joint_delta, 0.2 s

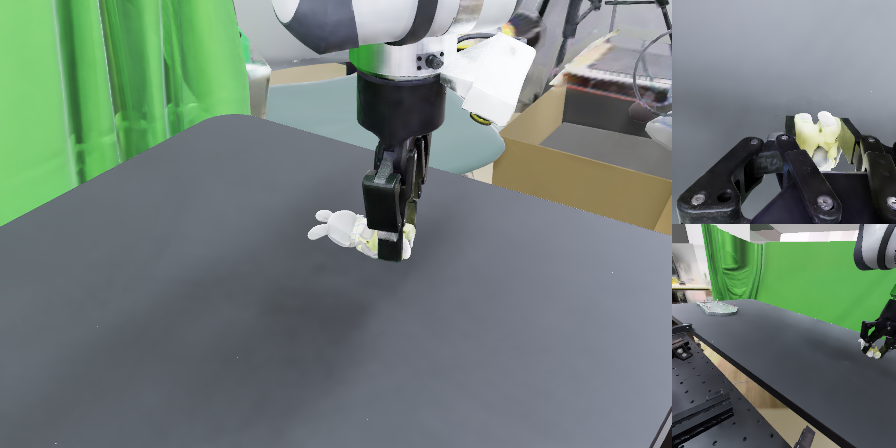R joints -35 31 1 -114 0 144 -55, 500 -339 70, -2 1 -100, -34 94 1, 38. Camera 91 272 516, 53 -68 -51, -79 -62 0

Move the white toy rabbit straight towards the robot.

R499505501504502505498462
